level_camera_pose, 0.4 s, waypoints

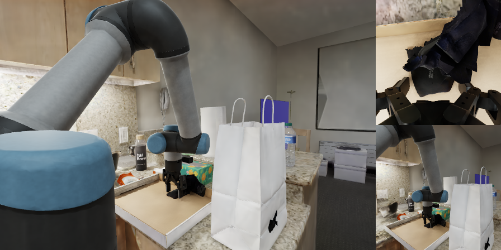R -68 367 784, 0 100 0, 68 0 -73, 78. Camera 386, 0 8 100, 100 2 0
R483592446500600500568500427078

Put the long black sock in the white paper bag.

R483592446500600500568500427068
